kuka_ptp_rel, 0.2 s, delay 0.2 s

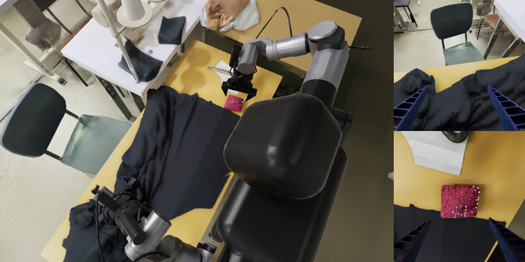R joints -10 -90 33 -102 -85 57 1, 239 -443 86, 0 0 -100, -97 -25 0, 102. L joints -9 9 8 -139 15 85 91, 442 223 254, 82 -12 -57, -14 -99 2, 103. Camera 139 137 1059, 18 -31 -94, -87 -50 0

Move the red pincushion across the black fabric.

R: PTP_REL {A1 -1.00, A2 4.24, A3 1.77, A4 3.61, A5 2.69, A6 -0.40, A7 -0.84}
R: GRIP(102.9)
